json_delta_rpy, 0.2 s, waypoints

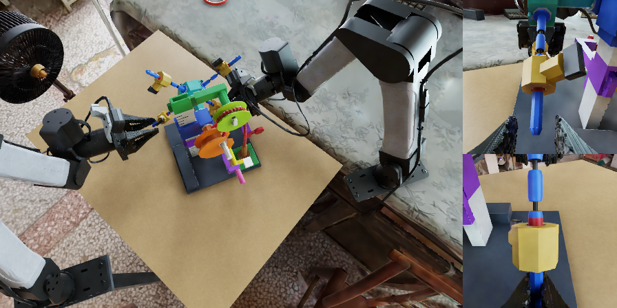R 294 -68 56, -5 96 -27, 100 5 -2, 8. L 282 110 93, 7 -99 -12, -100 -8 4, 29. Camera -83 15 709, 36 -10 -93, -32 -95 -2

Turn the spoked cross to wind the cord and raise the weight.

{"right": {"grip": 0.05}, "left": {"position": {"x": 3.1, "y": -6.7, "z": 7.6}, "rotation": {"roll": -1.0, "pitch": -1.4, "yaw": 0.0}}}
